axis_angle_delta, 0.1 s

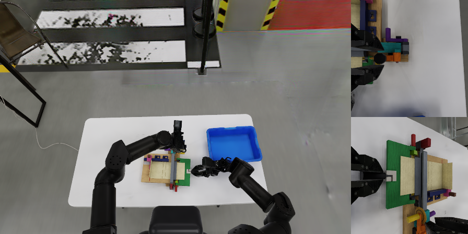R 404 -114 31, 4 70 -71, 100 -5 1, 16. L 524 -12 112, 21 0 -98, -4 -100 -1, 32. Camera 55 -30 1339, 49 2 -87, 1 -100 -2

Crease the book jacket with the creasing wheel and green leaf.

right position: -0.1 -0.1 -0.3; rotation: -0.85 0.44 -0.30 0.4; gripper: 0.0
left position: -0.7 0.4 2.5; rotation: -0.90 -0.44 -0.05 1.1; gripper: 3.3
